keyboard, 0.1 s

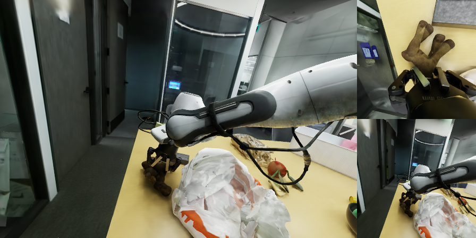R -19 412 483, -21 98 1, 98 21 -3, 52. Camera 444, 5 33 94, 99 -16 0

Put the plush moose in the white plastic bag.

> r3 x41
